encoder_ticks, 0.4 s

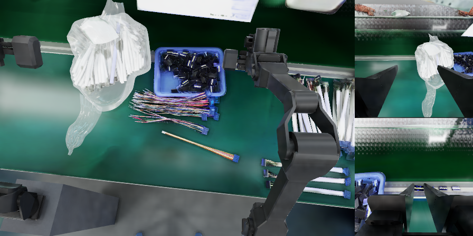R joints 3 118 74 -2 3 2, 529 -288 45, 69 -1 -72, 0 -100 0, 19. L joints -1 70 73 -44 0 -1, 352 304 271, 74 -2 -67, -1 -100 1, 86. Camera 28 -102 738, 36 4 -93, 11 -99 0
2085,3393,2894,2023,2077,2076,19,2038,2847,2874,1545,2052,2040,86

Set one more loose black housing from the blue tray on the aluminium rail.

2086,3428,2892,2060,2080,2076,14,2038,2847,2874,1545,2052,2040,86
